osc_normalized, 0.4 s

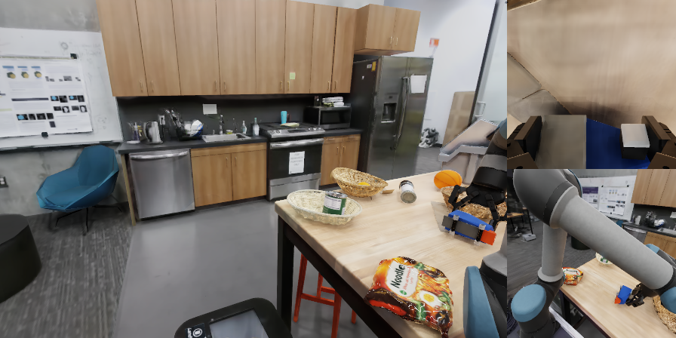R 324 -313 35, -1 48 -88, -100 -2 0, 69. Camera 76 510 399, 84 -45 -30, -48 -88 -2

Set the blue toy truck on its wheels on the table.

[0.003, 0.027, 0.100, -0.441, 0.014, -0.095, 0.31]
